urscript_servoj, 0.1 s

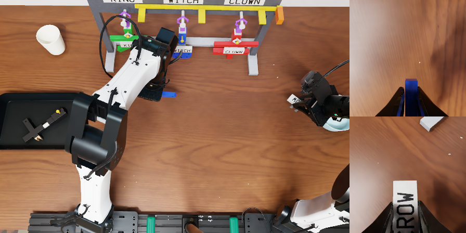R joints -27 98 65 -48 -37 -72, 336 -315 105, 39 48 -79, 74 -67 -4, 22. L joints -23 120 95 -65 -6 -100, 382 120 74, 5 12 -99, 98 -21 3, 11. Camera 10 43 892, 34 1 -94, 1 -100 0
servoj([-0.4730, 1.7080, 1.1320, -0.8366, -0.6503, -1.2523]) # right
rq_move(194) # right
servoj([-0.3941, 2.0997, 1.6578, -1.1397, -0.1123, -1.7497]) # left
rq_move(223) # left

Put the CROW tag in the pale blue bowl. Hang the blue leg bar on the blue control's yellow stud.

servoj([-0.5650, 1.7757, 1.2452, -0.9643, -0.6915, -1.4221]) # right
rq_move(241) # right
rq_move(255) # left
